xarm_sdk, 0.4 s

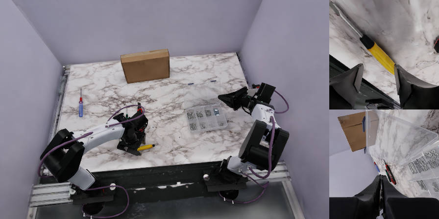R 347 -340 159, 74 48 -47, -41 -23 -88, 0. L 169 85 37, -1 1 -100, 92 -40 -1, 52. Camera -129 -25 949, 48 -3 -88, -9 -100 -2
right.set_servo_cartesian([347.2, -339.5, 159.4, -117.9, 1.5, -58.2])
right.set_gripper_position(0)
left.set_servo_cartesian([168.6, 85.4, 37.2, -179.4, -0.1, 66.6])
left.set_gripper_position(551)

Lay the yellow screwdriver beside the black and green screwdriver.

right.set_servo_cartesian([347.3, -339.4, 159.6, -117.8, 1.4, -58.2])
left.set_servo_cartesian([171.1, 81.6, 5.8, -179.2, -0.2, 66.6])
left.set_gripper_position(446)
